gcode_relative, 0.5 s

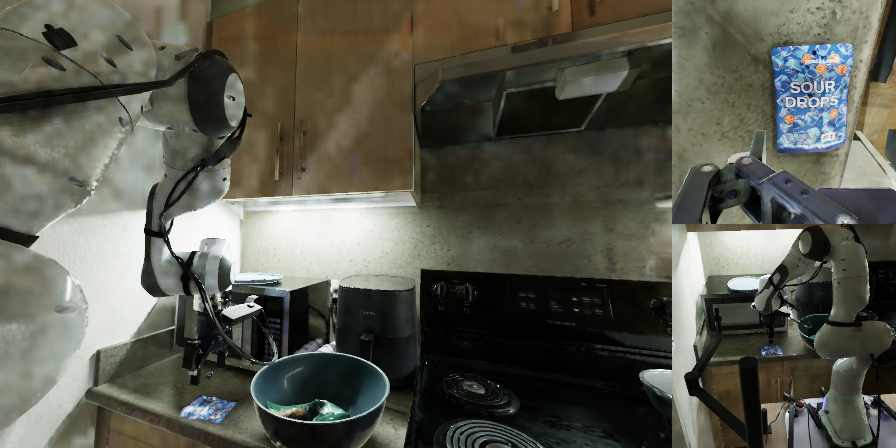R 495 249 81, 0 0 -100, -99 -13 0, 88. Camera -44 -309 423, 92 37 7, 37 -93 2

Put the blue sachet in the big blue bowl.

G91 G1 X-2.7 Y-1.1 Z-48.6 A-0.1 B-0.1 C2.3 S87.4
